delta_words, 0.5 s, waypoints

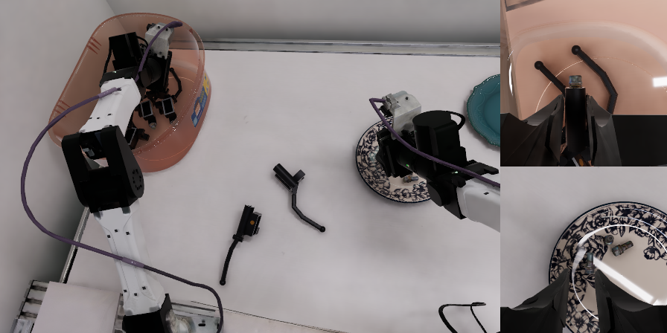R 159 786 373, -36 62 70, 90 5 42, 25. L -374 805 654, 4 67 74, 93 25 -28, 22. Camera 876, -15 90 42, 99 16 0

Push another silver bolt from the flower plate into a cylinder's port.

R right 10 down 14 away 1 tipaway 2 cw 2 tipright 2 close 1 L left 19 down 2 away 10 tipaway 2 ccw 3 tipleft 2 close 22
